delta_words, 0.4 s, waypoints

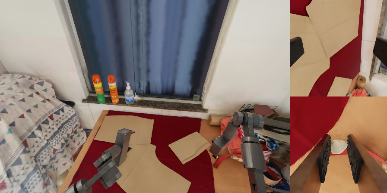R 419 780 441, -1 100 0, 82 1 57, 20. L -89 711 496, 25 64 73, 21 -77 60, 94. Base. Camera 829, 0 61 79, 100 1 0

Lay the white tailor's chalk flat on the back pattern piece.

R left 1 up 8 away 1 tipaway 0 close 5 L right 0 tipaway 0 open 1
